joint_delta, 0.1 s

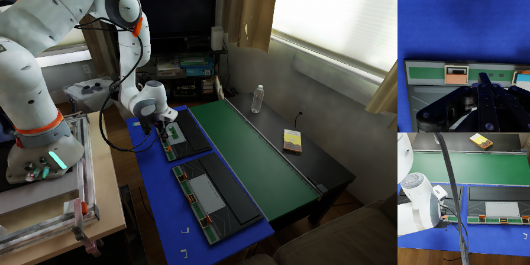R joints 26 61 2 -126 10 189 17, 398 198 75, 1 1 -100, -1 100 1, 0. Camera 236 -642 856, 30 69 -66, 92 -40 0

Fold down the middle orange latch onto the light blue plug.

R567481496489537482544500
